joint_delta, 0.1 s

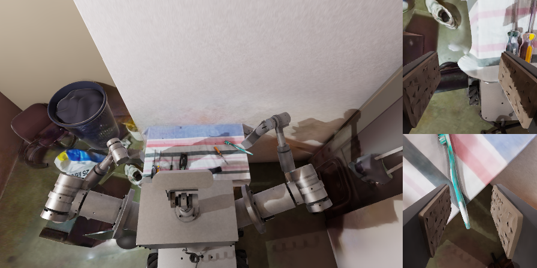R joints 111 -90 -78 -112 31 113 -24, 405 -312 107, 24 16 -96, 71 -70 6, 34. L joints 71 97 -62 -131 -21 127 -56, 284 303 127, 12 0 -99, -5 -100 0, 49. Camera -191 -49 1241, 50 -1 -87, -3 -100 -1

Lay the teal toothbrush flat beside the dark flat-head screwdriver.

R575504457578502540471497 L574436426454483460567501
